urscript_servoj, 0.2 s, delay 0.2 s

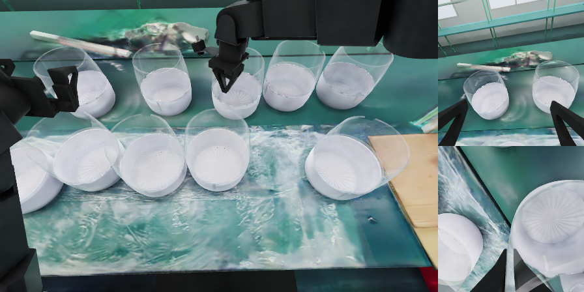R joints -85 6 113 -54 -105 15 69, 635 4 130, -14 9 -99, 85 -50 -17, 7. L joints 0 -24 17 131 22 -1 -56, 508 334 297, 97 5 -22, 2 -99 -16, 99. Torso joints 77. Base. Camera 219 23 524, 50 0 -87, -1 -100 -1
servoj([-1.4782, 0.0984, 1.9795, -0.9371, -1.8275, 0.2678, 1.2040]) # right
rq_move(236) # right
servoj([-0.0015, -0.4269, 0.2886, 2.2800, 0.3766, -0.0235, -0.9848]) # left
rq_move(2) # left
set_torso([0.077])
set_base([0.000, 0.000, 0.0000])

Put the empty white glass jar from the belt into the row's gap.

servoj([-1.4750, 0.0857, 1.9806, -0.9261, -1.8224, 0.2711, 1.2111]) # right
rq_move(255) # right
rq_move(1) # left
